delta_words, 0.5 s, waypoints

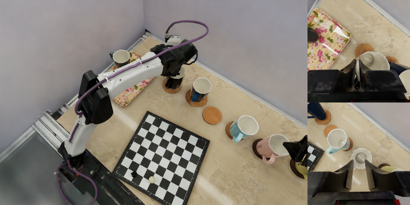R 467 574 109, -5 61 79, 100 1 6, 33. L 59 628 448, 0 75 66, 100 2 -3, 9. Camera 762, -1 91 42, 100 1 0

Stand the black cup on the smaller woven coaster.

R right 0 tipaway 0 open 1 L left 2 up 7 away 8 tipaway 3 ccw 3 tipright 1 close 9
